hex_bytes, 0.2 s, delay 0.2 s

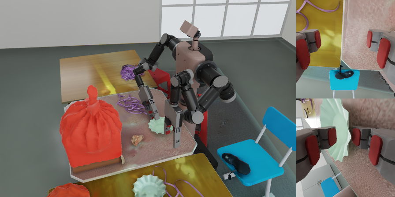R 58 1235 1517, 38 59 -71, -27 81 52, 33. L 143 1105 1172, 0 100 1, -36 -1 93, 106. Camera 1264, 0 56 83, 100 0 0

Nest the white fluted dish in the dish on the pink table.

8107C576A77B80080A0A8800800800800800800021
